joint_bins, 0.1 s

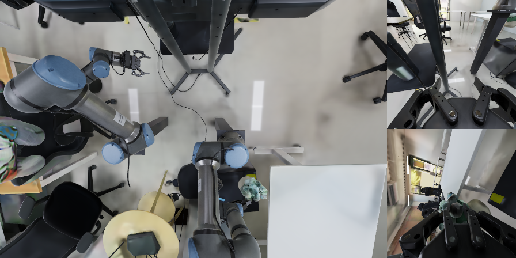R joints -268 -126 -130 -42 157 -46, -378 -422 844, 21 -92 -34, -33 27 -91, 36. L joints 298 -134 -119 -61 47 141, 459 196 738, -12 -83 -54, -99 12 3, 88. Camera 278 -151 1840, -19 7 -98, 0 -100 -7

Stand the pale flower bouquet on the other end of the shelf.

135 143 119 123 127 128 0 122 134 114 142 133 123 255
